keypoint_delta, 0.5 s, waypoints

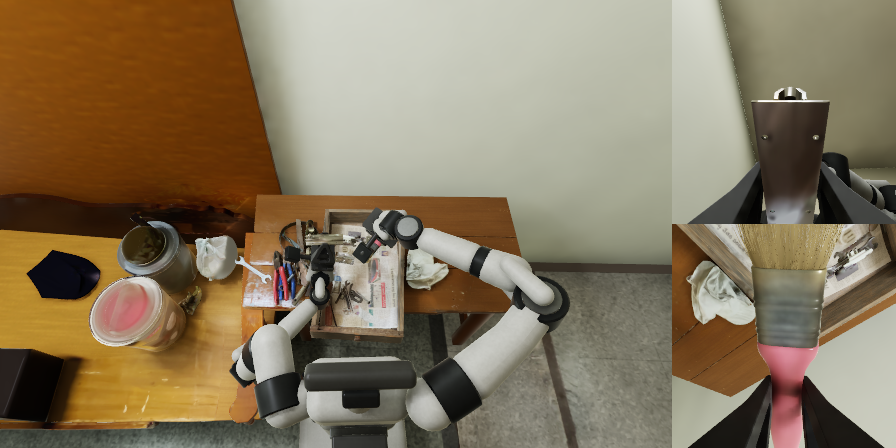R 112 925 537, 9 95 31, -76 -13 64, 17. L -55 882 496, 13 -99 1, 2 -1 -100, 32. Camera 1278, -2 85 53, 100 3 0

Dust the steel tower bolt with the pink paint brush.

R521646501485506468505517436 L502499500497501531498500468
